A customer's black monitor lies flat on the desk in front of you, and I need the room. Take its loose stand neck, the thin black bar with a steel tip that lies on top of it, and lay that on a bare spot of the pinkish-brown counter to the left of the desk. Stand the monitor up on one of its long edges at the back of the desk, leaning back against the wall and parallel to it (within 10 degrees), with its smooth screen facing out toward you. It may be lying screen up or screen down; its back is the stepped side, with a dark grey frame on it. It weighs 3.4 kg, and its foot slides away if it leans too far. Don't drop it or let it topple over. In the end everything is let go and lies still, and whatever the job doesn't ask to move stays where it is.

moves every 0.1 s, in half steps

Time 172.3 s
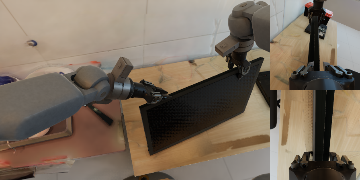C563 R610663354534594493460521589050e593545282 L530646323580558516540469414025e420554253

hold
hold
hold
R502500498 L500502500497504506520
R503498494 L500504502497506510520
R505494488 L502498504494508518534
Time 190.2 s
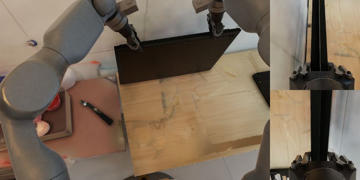C563 R591654400527596512481493598044e580563303 L506654386543589516520508402043e443579287

R504526496 L511522493
R505530494 L511526493
R505532494 L511526493
R505530492 L511526491
R505530492 L511526489
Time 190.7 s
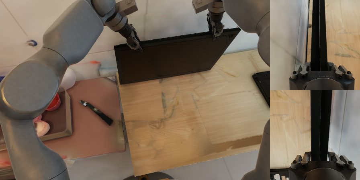C563 R591654401527595513481492598045e580563303 L506654386543589517521509403043e443580287

R505530492 L511526489
R505530490 L511524489
R505530490 L511524489
R505530488 L511524489
R505530488 L509524489
R505530490 L511524489
R505530490 L511524489
R505530490 L511524489
R505530488 L511524489
R505530488 L511524489
R505530490 L511524489
R505526490496502502514 L507518491498502500514
R507524493498502500509 L503514494498504500510
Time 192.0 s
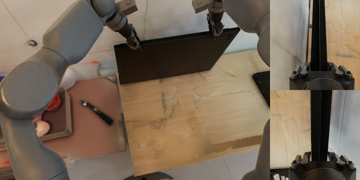C563 R591654402527595514481491598049e580563303 L506654387544588518521510403048e442580287

R504524496502500502508 L502514498504504502510
R496524498506500505500 L500512500508502505500
R494526497508500505505 L502514500510502505500
R492530497508498505500 L504516500512502503500
R495530493506498505500 L504518496510502503500e478506494
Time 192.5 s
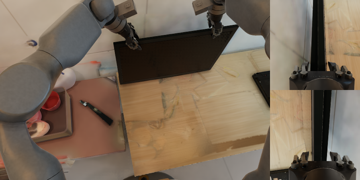C563 R591654406526593525482479596057e582560301 L504654391542586528521521405054e439579286

R495532491505500507506 L505518494506504505508
R495532493505500507505e529500495 L509520495506504505508
R495534491504500504500e528504497 L506522497506502505506
R493534489502498504500 L509522491506502503500
R491532489499498506500 L509520491
